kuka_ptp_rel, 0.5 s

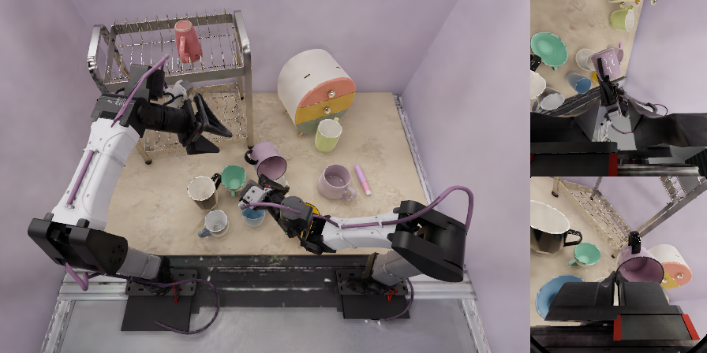R joints 65 87 32 49 31 -37, 261 16 174, 82 57 -9, 48 -59 65, 4. L joints -10 85 94 -63 42 -43, 291 117 318, 29 -74 -61, 17 -58 79, 57. Camera -114 10 858, 49 -1 -87, 0 -100 1

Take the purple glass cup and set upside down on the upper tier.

R: PTP_REL {A1 2.46, A2 2.17, A3 -3.91, A4 12.70, A5 -1.35, A6 -6.27}
R: GRIP(0.0)
L: PTP_REL {A1 -0.19, A2 -0.32, A3 -4.25, A4 1.23, A5 4.56, A6 -1.66}
L: GRIP(55.9)
